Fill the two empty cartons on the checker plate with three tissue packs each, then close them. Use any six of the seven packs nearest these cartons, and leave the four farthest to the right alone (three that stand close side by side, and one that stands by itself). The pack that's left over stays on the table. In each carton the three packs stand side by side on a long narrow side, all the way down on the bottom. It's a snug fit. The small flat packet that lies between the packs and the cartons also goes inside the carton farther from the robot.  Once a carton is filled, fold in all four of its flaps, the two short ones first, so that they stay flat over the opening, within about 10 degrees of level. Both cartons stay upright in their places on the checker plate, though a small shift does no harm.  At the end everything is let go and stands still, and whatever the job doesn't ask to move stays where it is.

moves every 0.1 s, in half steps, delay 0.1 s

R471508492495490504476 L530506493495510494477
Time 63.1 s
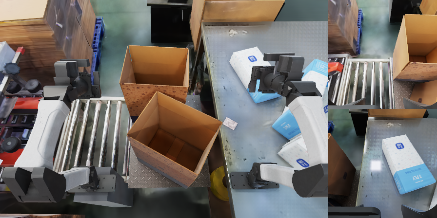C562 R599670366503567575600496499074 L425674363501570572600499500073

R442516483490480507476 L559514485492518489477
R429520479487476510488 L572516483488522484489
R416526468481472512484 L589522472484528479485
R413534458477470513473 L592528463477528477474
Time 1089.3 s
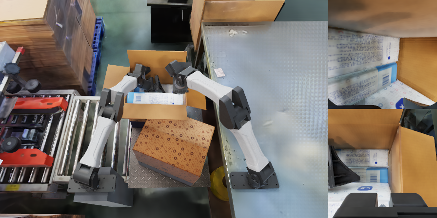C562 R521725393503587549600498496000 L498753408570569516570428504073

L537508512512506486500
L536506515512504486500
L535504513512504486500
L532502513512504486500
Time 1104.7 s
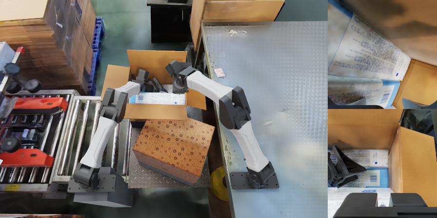C562 R521725393503587549600499496000 L501759413561573532561432540071

L497538447476498518500
L499536448478498517500
L499532453478498517500
L499530456480498517500
L500528460482498516500
L499524463484498515500
L500522467485498514500
L501518469486498515500
L502516473488498514500
L502512476490498513500
L501510479492498513500
L502506483492498513500
L502504486494498512500
L504500489496498511500
L504502489496498511500
L504502489496498511500
L503502488496498511500
L503502488496498511500
L503502488496498511500
L503502488496498511500
L503502488496498511500
L503502488496498511500
L503502488496498511500
L503502488496498511500
L503502488496498511500
L503502488496498511500
L503502488496498511500
R479498486493500508500 L502508483492498513500
R460494470485500516500 L500516477491498514500
R436496466481500522500 L501524464484498515500
R417498463481498524500 L501532452479500516500
R426528468482496519500 L499536443475500517500
R447572467477494510500 L500542434470500517500
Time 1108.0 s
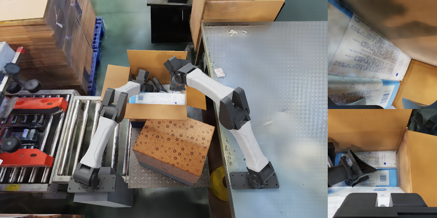C562 R513718394493587549599510495000 L501759413561573532561432540071

R484604462473496498500 L500542434470500517500
R509606466474498489500 L500540434470500517500
R509590473481498492500 L500540434470500517500
R507580477485500494500 L500540434470500517500
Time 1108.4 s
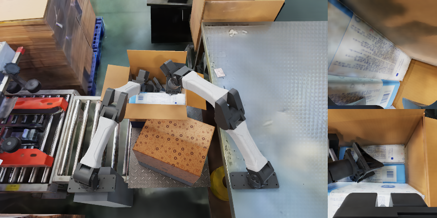C562 R509726391491589544599511497000 L501760413560573532561432540071

R506582481486500495500 L500540434470500517500
R501582484488500497500 L500540434470500517500
R501586484488498497500 L500540434470500517500
R501594484488500497500 L500540434470500517500
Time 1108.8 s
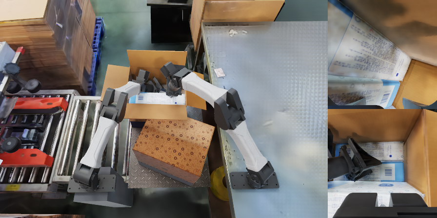C562 R510728390492590543599510497000 L501760413560573532561432540071

R499596488490500497500 L500540434470500517500
R497598490492500499500 L500540434470500517500
R495596494493500500500 L500540434470500517500
R494596495494498502500 L499540433470500517500
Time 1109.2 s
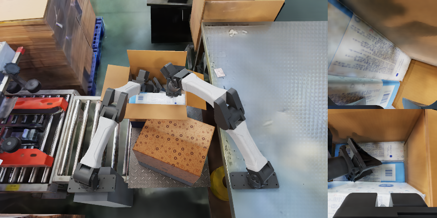C562 R510729390492590544599511497000 L502760413560573532562432540071

R496582495494498502500 L500538437472500516500
R498568497494498502500 L500536440474500515500
R501560494493498500500 L501532442474500515500
R501554494493498500500 L501530444475500514500
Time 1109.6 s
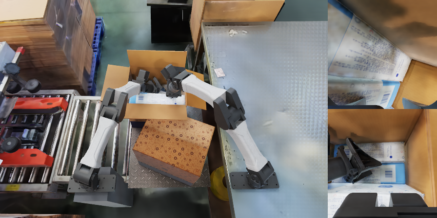C562 R510732391491589545599512496000 L501760413560573532562432540071

R501550492493498500500 L501528449478500514500
R501546492493498500500 L501526452478500514500
R504542492493498500500 L501524454480500513500
R506538491493498500500 L502522456482500513500
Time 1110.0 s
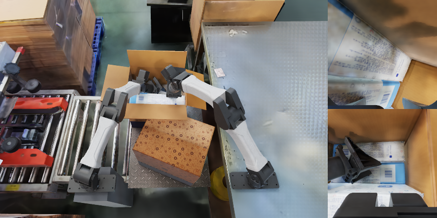C562 R510733391491589545599511496000 L501760413560573532561432540071

R508534491493498500500 L503520460482500513500
R508530491493498500500 L502518463484500512500
R511524492493496500500 L502516466487500512500
R513520490493496500500 L501514469487500512500
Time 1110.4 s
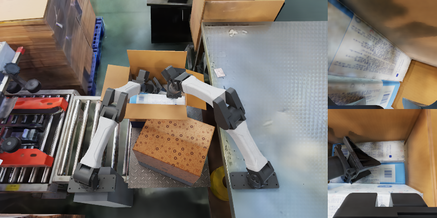C562 R510733391491589545599512496000 L501760413560573532561432540071

R514518492493498500500 L502512473488500511500
R516514491493498500500 L502510476491500512500
R517512490493498498500 L503506478491500512500
R518510491493498498500 L504504482493500510500
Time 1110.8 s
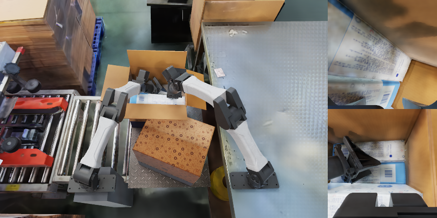C562 R511734391490589544599513496000 L501760413560573532561432540071

R519510488493498498500 L504502485496500511500
R519510488493498498500 L503500488496500511500
R517510490492498496500 L503500488496500511500
R517510490492498496500 L503500488496500511500
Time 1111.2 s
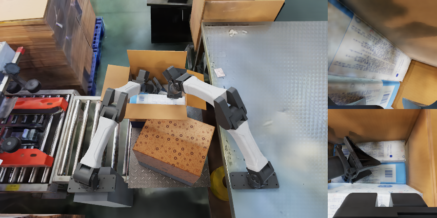C562 R511734391489589545599514496000 L501760413560573532561432540071

R517510490492498496500 L503500488496500511500
R517510490492498496500 L503500488496500511500
R517510490494498495500 L503500488496500511500
R517510490494498495500 L503500488496500511500
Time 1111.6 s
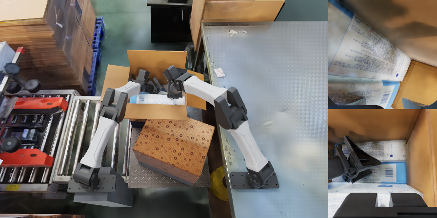C562 R511734391488589544599515497000 L501760413560573532561432540071

R514510489495498494500 L503500488496500511500
R514508489495500494500 L503500488496500511500
R513508490495500494500 L503500488496500511500
R511508492495500494500 L503500488496500511500
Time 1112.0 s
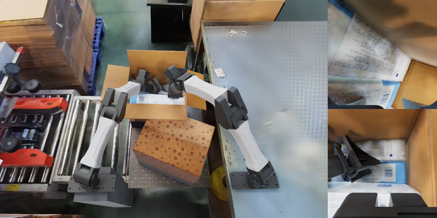C562 R511734390488589543599515497000 L501760413560573532561432540071

R510508493496500495500 L503500488496500511500
R507508492 L503500488496500511500
R505506494 L503500488496500511500
R504506495 L503500488496500511500
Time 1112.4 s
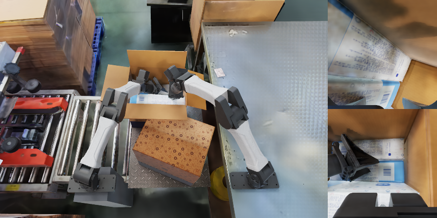C562 R512734390489590542599514497000 L501760413560573532561432540071

R502506496 L503500488496500511500
R502504499 L503500488496500511500
R500504500 L503500488496500511500
L503500488496500511500
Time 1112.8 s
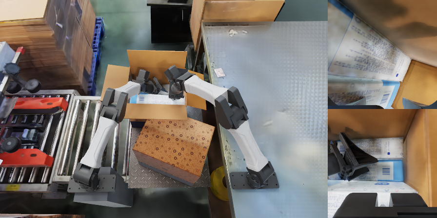C562 R513734389489590541599513497000 L501760413560573532561432540071

L503500488496500511500
R497502502 L503500488496500511500
R497502502 L503500488497500510500
R497502502 L503500488497500510500
R495502504 L503500488496500511500
R495502504 L503502488496500511500
R495500504 L506502488503500510500
R495498504 L510504487509498508500
R495496504 L508500491507498510500
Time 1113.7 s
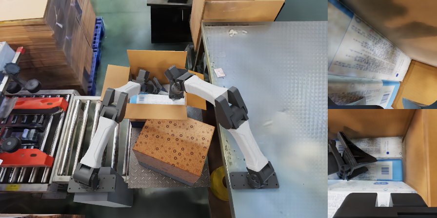C562 R513734389490591541599512497000 L501759413560573533561432539071

R495494504 L509498496506500511500
R495492504 L508488497501502512500
R494490505 L506478501500504510500
R494490505 L498458501502506513496
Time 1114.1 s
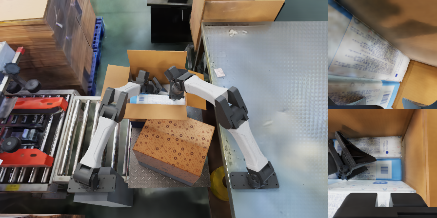C562 R514734389491591540599511497000 L501759413559573535562431538071

R492488506 L491440502502510513500
R492488506 L478414501505512516485
R490488507 L470382503509512518492
R492488509 L472384506508508514495
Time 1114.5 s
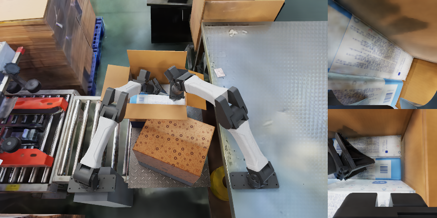C562 R514734388491591540599511497000 L500760411556577532567436536055

R487488510 L467350510515510514492
R486488511504500505500 L468356511513506510487
R484486512505500506500 L479356516511504504495
R482486513505500506500 L495354524512502496506
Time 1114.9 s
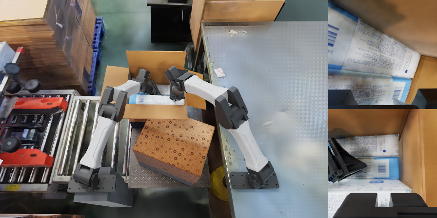C562 R515735387493592539599510497000 L496760409550581530575442533039

R478484517506500508500 L483336523517504502500
R478484517507500510500 L484340525518504501500
R476484518507500510500 L485342526517504500500
R478488517507500510500 L491350527515502496500
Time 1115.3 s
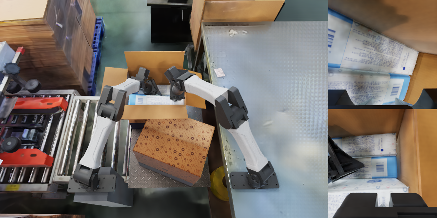C562 R515734387493592538600509497000 L495757408547583530577444531042

R478488517507500510500 L495362526514500495500
R480494513506500508500 L489352528518502497500
R484498509502500506500 L489352531520502497487
R489500506 L489352531519502496487
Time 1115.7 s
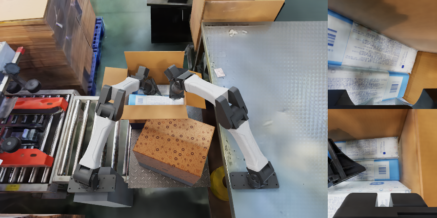C562 R513732389491591541599511497000 L493755408546584530579446530032

R492504503 L496354531518500494500
R496510495 L506356531518502491505
R491512494495500504500 L488340527524504502500
R491510494 L489342528526504501500
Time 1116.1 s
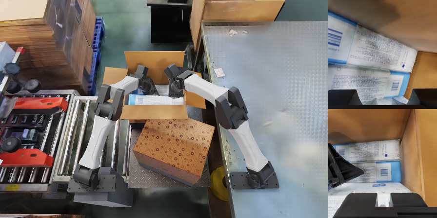C562 R513732390490590542599512497000 L492753407545584529579447530028

R493506498 L489348528524504499500
R487500500 L480338523525506503500
R487496500 L481358522522504503500
R486496498498500507500 L472354519524504509500
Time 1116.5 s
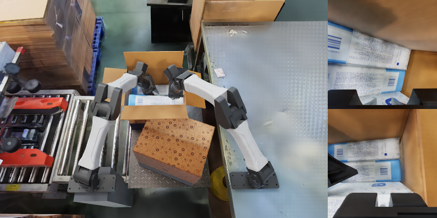C562 R512733390490591541599513497000 L491746407543585532582449526028

R481500492495500506500 L456344515528506517489
R481500492495500506500 L459354516526504515489
R477500493493500508500 L450350520533506520500
R476502488493500508500 L452366546543506520500
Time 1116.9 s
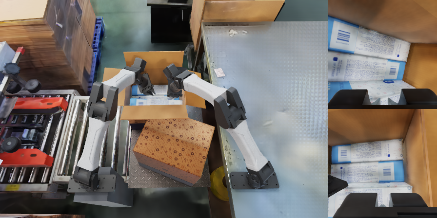C562 R510733391487590541599515497000 L487736402538588527586455524016

R471502485492500509500 L439368552549510528490
R468504481489500508500 L428360554554512532491
R473504481489500506500 L442370562554508525500
R479504479488498504500 L449374569553506520500
